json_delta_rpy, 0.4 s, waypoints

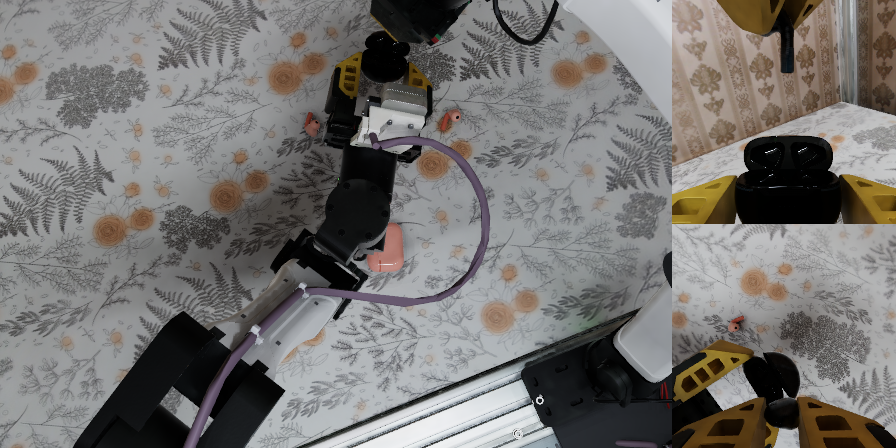R 404 -178 228, 32 20 -93, 51 -86 -1, 15. L 386 -161 146, 87 -49 8, -48 -87 -14, 49. Camera 133 -6 762, 18 -8 -98, -36 -93 1

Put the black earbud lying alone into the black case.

{"right": {"position": {"x": -4.8, "y": 2.0, "z": -7.2}, "rotation": {"roll": -0.3, "pitch": 0.8, "yaw": 0.0}, "grip": 0.11}, "left": {"position": {"x": 4.1, "y": -7.9, "z": 12.5}, "rotation": {"roll": -4.0, "pitch": -7.8, "yaw": 4.1}, "grip": 0.47}}
